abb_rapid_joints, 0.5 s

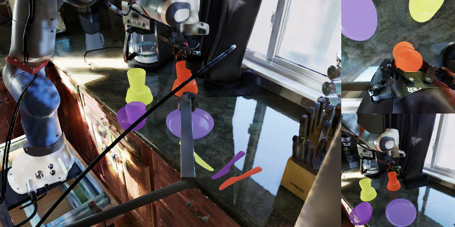R joints 1 19 -1 -106 0 126 0, 632 10 111, 0 0 -100, 0 100 0, 88. Camera -147 -859 746, 50 62 -60, 78 -62 0
MoveAbsJ [1.4,18.6,-0.7,-106.3,0.3,126.1,0.3], vmax, fine, tool0;
g_MoveTo 87.8;

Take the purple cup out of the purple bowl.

MoveAbsJ [1.5,17.0,-0.7,-104.3,0.0,122.8,0.4], vmax, fine, tool0;
